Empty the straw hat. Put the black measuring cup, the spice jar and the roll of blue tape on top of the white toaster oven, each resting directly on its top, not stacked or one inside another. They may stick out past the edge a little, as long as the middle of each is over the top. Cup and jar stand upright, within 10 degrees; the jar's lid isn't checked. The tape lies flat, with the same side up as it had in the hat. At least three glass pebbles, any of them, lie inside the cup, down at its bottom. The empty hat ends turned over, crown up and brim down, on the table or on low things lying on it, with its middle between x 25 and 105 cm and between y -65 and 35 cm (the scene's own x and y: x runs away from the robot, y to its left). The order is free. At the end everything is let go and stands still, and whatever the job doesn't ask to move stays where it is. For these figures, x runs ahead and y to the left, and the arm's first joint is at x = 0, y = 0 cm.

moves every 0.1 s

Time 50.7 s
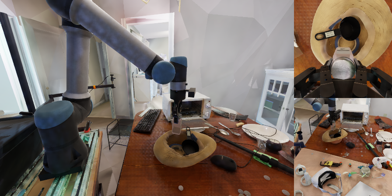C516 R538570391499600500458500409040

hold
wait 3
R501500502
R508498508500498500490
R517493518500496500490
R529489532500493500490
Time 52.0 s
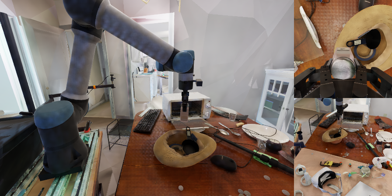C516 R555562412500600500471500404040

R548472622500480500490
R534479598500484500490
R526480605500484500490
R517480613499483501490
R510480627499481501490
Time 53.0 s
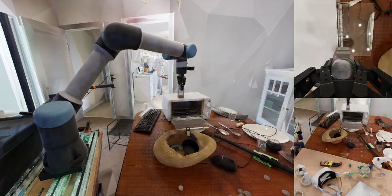C516 R564547479500600500506500400040

R462490612499483501490
R459493601499484500490
R459496586499486500490
R464499568499489500490
R472501549500492501490
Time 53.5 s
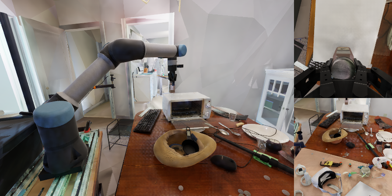C516 R553543508500600500522500402040

R481503531500495501490
R489504518500497501490
R494505509
R497505504
R498506502
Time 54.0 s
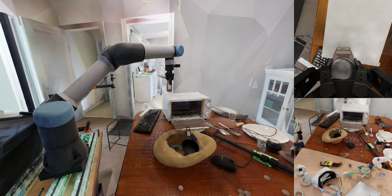C516 R549543513500600501525500403040

R499506501
R499506500
R500504500
R500503500
hold
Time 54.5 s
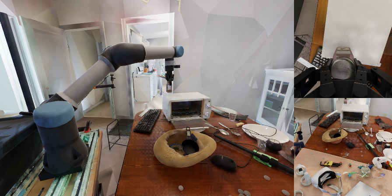C516 R549544514500600500525500403040

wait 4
R500501500
R500504501
R499506501
R499508501
R498509501
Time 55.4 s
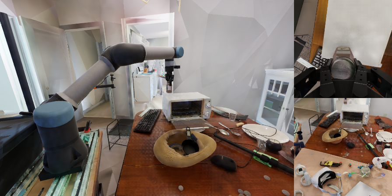C516 R549546514500600500525500403040

R498509501
R498508501
R499507501
R499507501
R499506501
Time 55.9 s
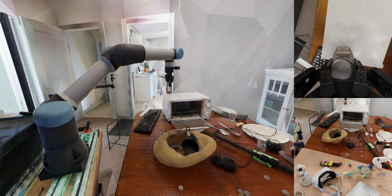C516 R549547514500600500525500403040

R499507501
R499507501
R499507501
R499507500
R499507500
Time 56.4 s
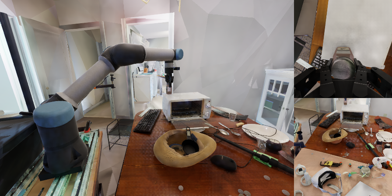C516 R549549515500600500525500403040

R499507500
R499506500
R499506501
R498506501
R498507501
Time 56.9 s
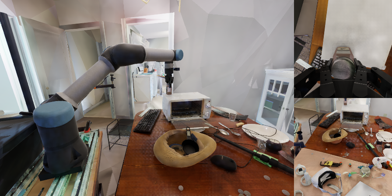C516 R549550515500600500525500403040

R499506500
R499505500
R499504500
R499503500
R499503500
R499503499
R500502499
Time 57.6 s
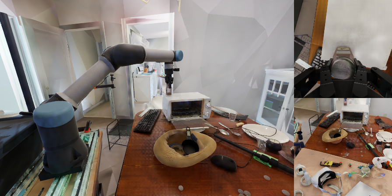C516 R548551515500600500525500403040

hold
hold
hold
hold
R500498500500500500518
R500498500500500500518
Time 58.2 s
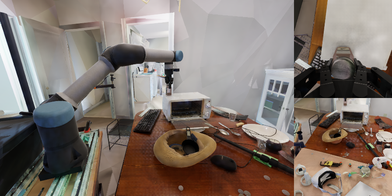C516 R548551515499600500525500403040

R500497500500500500518
R501497500500500500518
R501491500500500500513
R501485500
R501481500
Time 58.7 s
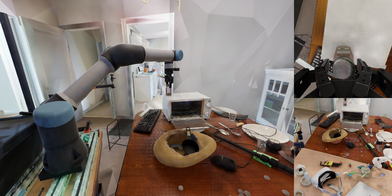C516 R548550515499600500525500403058

R501477500
R501476500
R501475500
R501475500
R501475500
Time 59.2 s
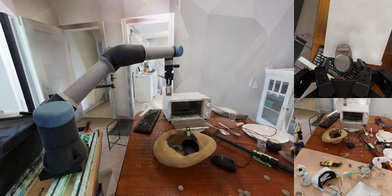C516 R548543515499600500525500403058

R500480500
R500483500
R500485500
R501489500
R501493500
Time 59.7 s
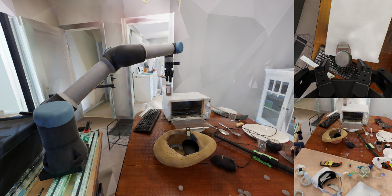C516 R548537515499600500525500403058

R501496500
R501498500
hold
hold
hold
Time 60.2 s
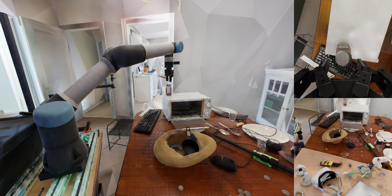C516 R548537515499600500525500403058

R502501498
R508503493
R517507485501499500500
R527513473502498500500
R537517461503497500500
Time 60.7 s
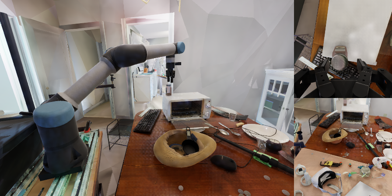C516 R552539512499600500526501403058

R545521447504496499500
R551525433505496499500
R554529419506495499500
R555533406506495498500
R551537394507494498500
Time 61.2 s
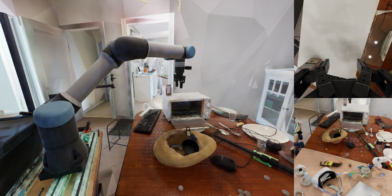C516 R568548492499600505530505405058

R545540383507493497500
R531530408506495497500
R524532401506494496500
R516534395506494496500
R508538382506494495500
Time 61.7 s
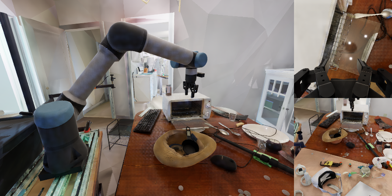C516 R578559464501599511536510407058

R503529405505495495500
R494531400505495494500
R484532397505494494500
R474534389505493493500
R463536385505493492500
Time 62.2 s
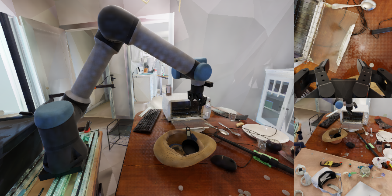C516 R577572429506598517543513411058

R453535388504493491500
R445532396504493491500
R440529407503494491500
R438525419503494491500
R438521431502495491500
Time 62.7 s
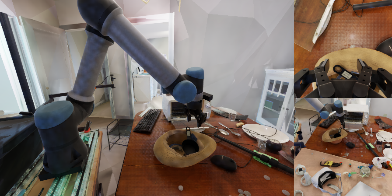C516 R562582398513597522550513414058

R442517443501496492500
R448513455501496493500
R457509466500497494500
R468506477500498496500
R479502486500499497500
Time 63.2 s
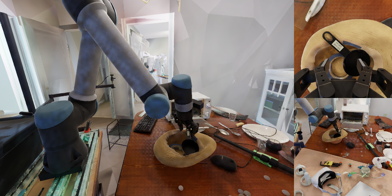C516 R548587385518596523554510416058

R487500492
R492499496
R495498498
R497498499
R498498500
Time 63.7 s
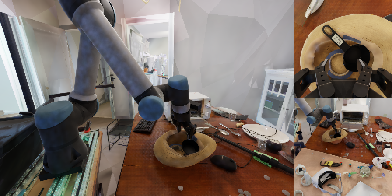C516 R546587383519595523554510416058

R499498500
hold
hold
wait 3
R502515502
R504542505
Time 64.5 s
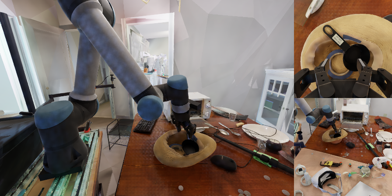C516 R546587383519595523554509416058

R504556507500501501500
R503550506
R501537505
R499523503
R499513502
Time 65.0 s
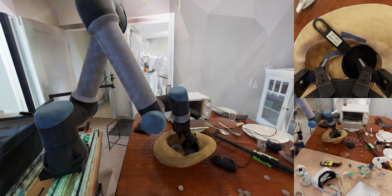C516 R547599384519595523553510416058

R499508502
R499504501
R499502501
hold
hold
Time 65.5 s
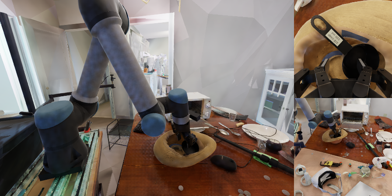C516 R546601385519596523553510416058

hold
hold
R500498500
R501498500
R501498500
R501498500
R501498499
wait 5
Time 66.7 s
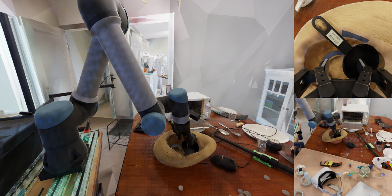C516 R546600385519596523553510416058

R500501500501500500460
R500500500501500500460
R500500500501500500460
hold
R500501500500500500460
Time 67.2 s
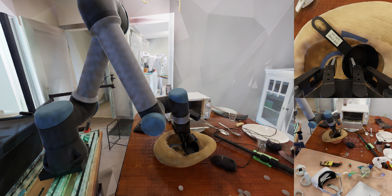C516 R547600385519595524553510416023

R499501500500500500472
R499501500500500500482
R499501500500500500483
R499501500500500500495
R499501500500500500494
R499501500500500501494
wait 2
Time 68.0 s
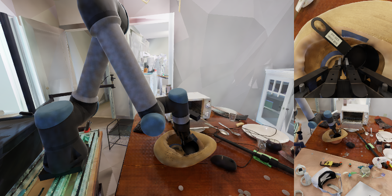C516 R546600385519595524553510416006

hold
hold
R499495502
R496489503
R494484504
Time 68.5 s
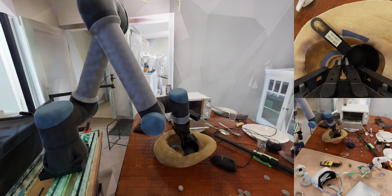C516 R546600385518595524553511416006

R492480505
R492478506
R493477506
R494476506
R495475507
